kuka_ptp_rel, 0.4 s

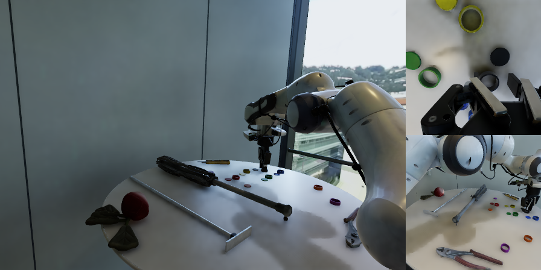R joints -33 47 -8 -60 5 106 91, 609 -465 15, 0 1 -100, 75 -67 -1, 51. Camera 18 470 347, 74 -66 -16, -66 -75 4

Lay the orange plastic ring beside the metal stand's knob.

PTP_REL {A1 -0.75, A2 -8.98, A3 -0.05, A4 -9.57, A5 -1.18, A6 0.79, A7 -9.33}
GRIP(52.9)
